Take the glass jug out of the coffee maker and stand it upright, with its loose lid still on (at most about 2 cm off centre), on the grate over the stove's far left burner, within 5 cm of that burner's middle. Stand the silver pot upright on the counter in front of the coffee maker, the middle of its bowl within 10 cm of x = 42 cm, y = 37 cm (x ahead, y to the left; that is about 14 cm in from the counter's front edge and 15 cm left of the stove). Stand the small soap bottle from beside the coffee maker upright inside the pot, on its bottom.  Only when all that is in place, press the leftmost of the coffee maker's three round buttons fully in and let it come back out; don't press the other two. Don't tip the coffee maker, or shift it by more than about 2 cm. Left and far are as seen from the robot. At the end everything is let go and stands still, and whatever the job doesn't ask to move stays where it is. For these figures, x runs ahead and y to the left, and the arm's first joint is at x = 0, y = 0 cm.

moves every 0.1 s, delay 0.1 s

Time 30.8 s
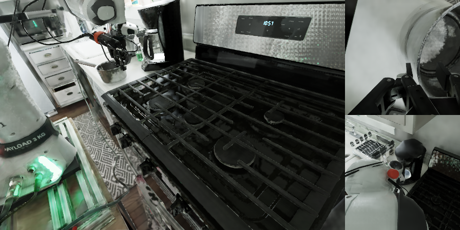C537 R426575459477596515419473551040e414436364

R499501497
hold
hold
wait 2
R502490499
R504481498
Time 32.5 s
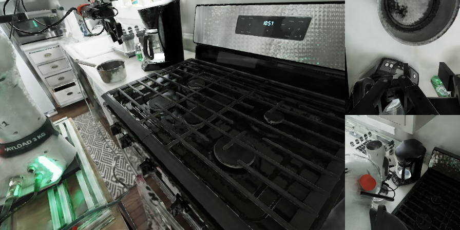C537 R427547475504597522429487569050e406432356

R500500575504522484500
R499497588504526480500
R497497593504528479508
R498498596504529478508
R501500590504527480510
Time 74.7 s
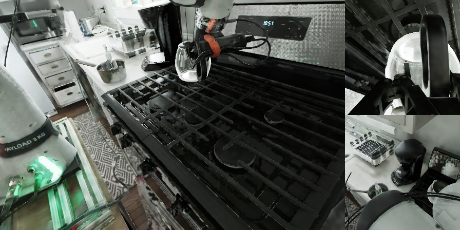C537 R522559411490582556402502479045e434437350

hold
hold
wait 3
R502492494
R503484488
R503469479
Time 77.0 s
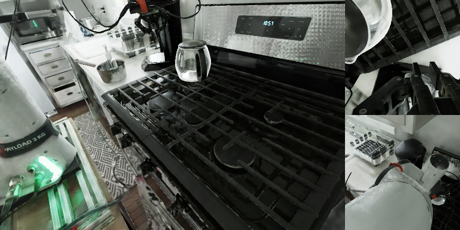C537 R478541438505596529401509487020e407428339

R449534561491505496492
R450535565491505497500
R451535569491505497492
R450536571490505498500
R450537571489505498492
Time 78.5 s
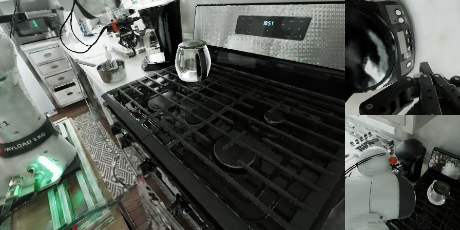C537 R439571499517598504402517496000e419455388

R507532514497499499500
R505527509497499499500
R503523508497499499500
R502521507497499499500
R501520506497499499500
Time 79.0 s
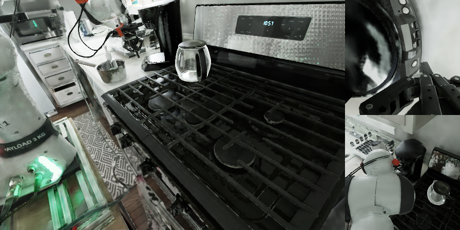C537 R442577502517599503401517497000e421461393

R501518505497499499500
R500516504497498499500
R499515504497498499500
R499514504497498499500
R499515503497498499500
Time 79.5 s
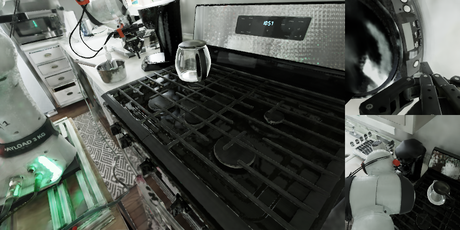C537 R443578503517599503401517497000e421462394

R499514503498498499500
R499510503
R500505502
hold
R501497499
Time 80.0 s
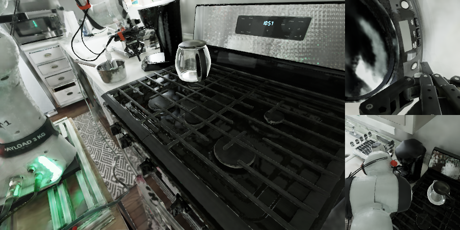C537 R442583504518598502402518495000e420465396

R500496498
R499497498
R499498497
R499498497
R499498497
R499498497
R499498497
R499498497
R499498497
R499499497
R498500497
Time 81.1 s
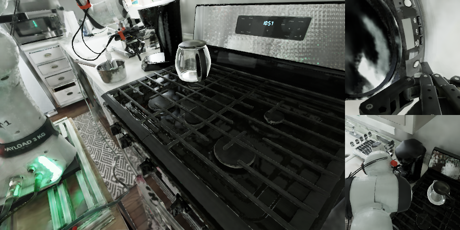C537 R443582504518598502402518495000e420465396

R498501497
R499501498
hold
hold
hold
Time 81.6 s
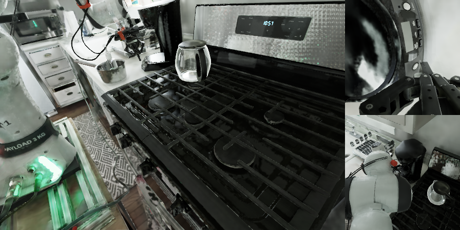C537 R442582503518598501402518495000e420464396

hold
R499500502
R501502502
R503505502
R505507502
R507509502
R508511504
R509513505
R506512506
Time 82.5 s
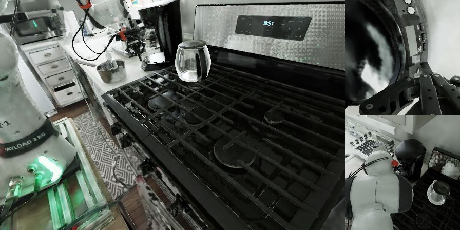C537 R444582502518598500402518495000e421464395

R504511507
R502509508
R502509509
R502509509
R502509509
R502509509
R502509509
R502509509
R502509509
R499507509
R496505510
R493503510
R490501510
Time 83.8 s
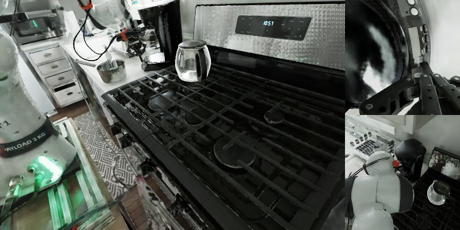C537 R445583502518598500402518495000e421465395

R491501510
R493501508
R496501507
R498501506
R498501506
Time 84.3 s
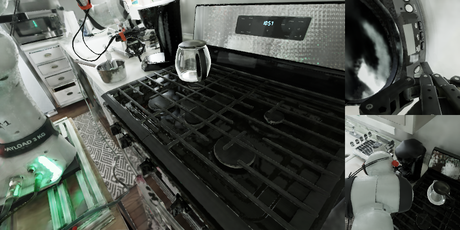C537 R443583503517598501402517494000e421465396

R498501506
R498500506
R499500505
R500500503
hold
hold
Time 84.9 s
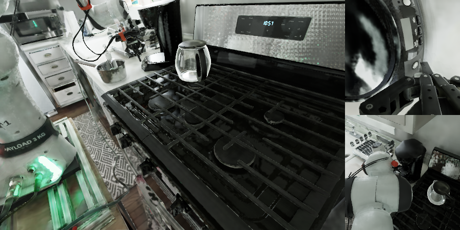C537 R442583505517598502402517494000e420466396

R501500499
R501499498
R501499498
R501499498
R501499498
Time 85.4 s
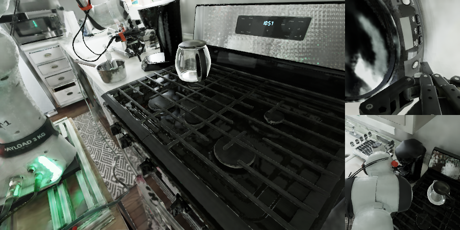C537 R442583505517598502402517495000e420466396

R501499498
R501499498
R501499498
R501499498
R501499498
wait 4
R502500500
R503501500
R504502500
R505504500
R506505500
R506506501
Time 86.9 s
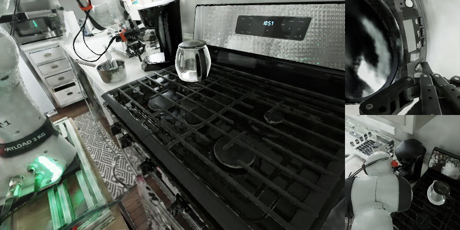C537 R444584504518598501402518495000e420466397

R507507501
R508508501
R508508501
R508508501
R507508501
R507508501
R507508501
R507508501
R507508501
R507508501
R507508501
R507508501
R502503500
R497498500
R491487497500499500514
R486477495500499500507
R483461490500500500524
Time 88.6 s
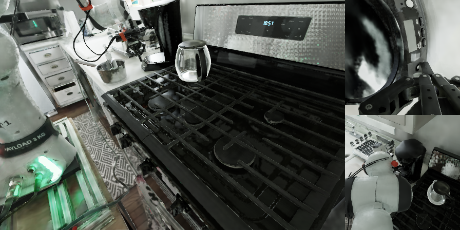C537 R443583504518598502402518495006e420465396

R482448485500500501515
R480444481499500501530
R479446478499500502521
R480457478499500502518
R481468479499500503510
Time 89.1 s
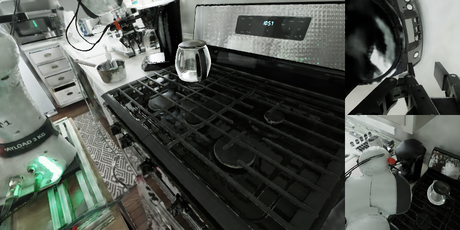C537 R441568503520598502402520495037e418459392

R484481482499500503506
R485490485500500503500
R487494488500500503500
R487496490500500503500
R488495491500500503500
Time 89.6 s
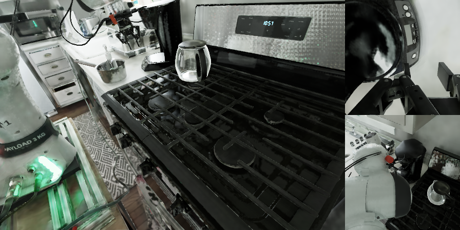C537 R440563501521598501402521495045e417454388

R488495492500500503500
R490494493501500503500
R493495495
R497497497
hold
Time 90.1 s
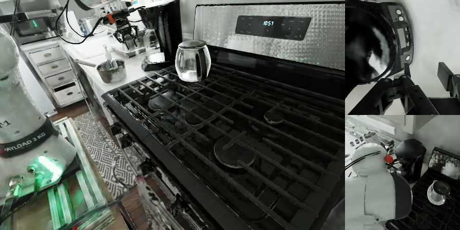C537 R437561498518598501402518495045e416452387

R500502502
R501503504
R500502504
R500502504
R500501503
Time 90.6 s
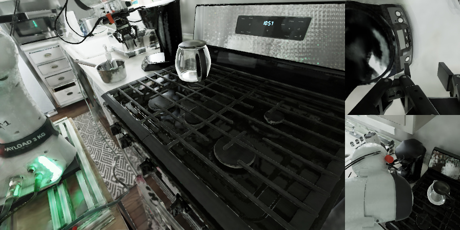C537 R437561498518598501402518495045e416451386

R500502503
R500502502
R500502502
R500502502
R500502502
R500501502
R501501502
R501500502
R501500502
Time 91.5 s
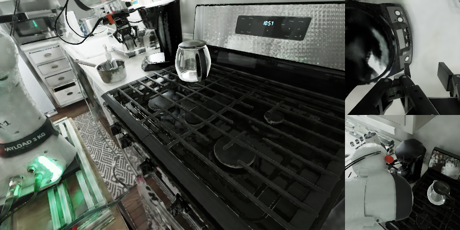C537 R437562498518598502402518495045e416452386

R501499502
R501499502
R501499502
hold
hold
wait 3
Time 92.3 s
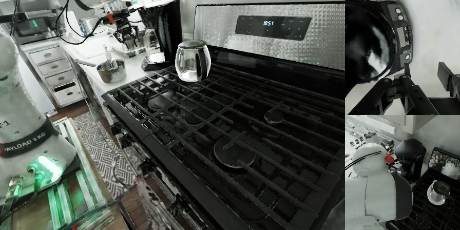C537 R437561499518598502402518495045e417452386

hold
hold
hold
hold
hold
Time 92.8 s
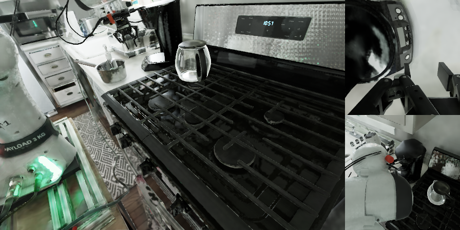C537 R437561499518598502402518495045e417452386

done
